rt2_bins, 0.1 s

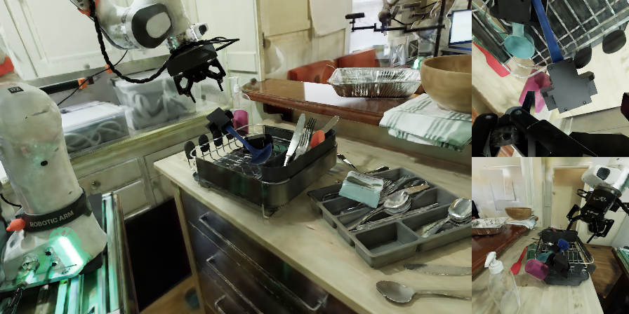R 442 234 266, 33 18 -93, -92 29 -27, 84. Camera 182 -657 484, 31 85 -43, 92 -39 -10

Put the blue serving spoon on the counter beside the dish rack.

0 129 129 124 126 125 134 0
